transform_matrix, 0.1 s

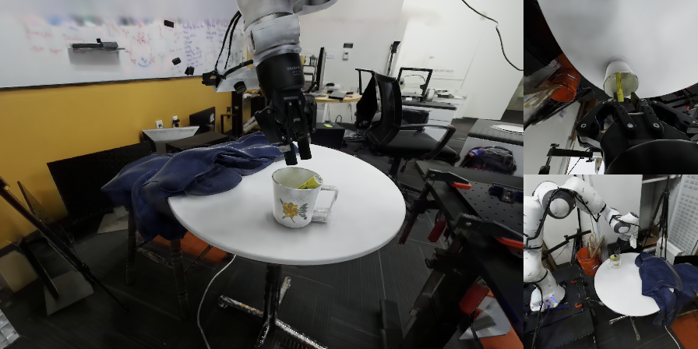R 516 139 131, -35 17 -92, -46 -89 1, 36. Camera 460 521 282, 27 -85 -45, -94 -33 4
matrix: 0.814 -0.463 -0.351 0.516 -0.432 -0.886 0.168 0.139 -0.389 0.015 -0.921 0.131; gripper: 0.036

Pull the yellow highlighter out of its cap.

matrix: 0.841 -0.416 -0.346 0.507 -0.386 -0.909 0.155 0.146 -0.379 0.003 -0.925 0.099
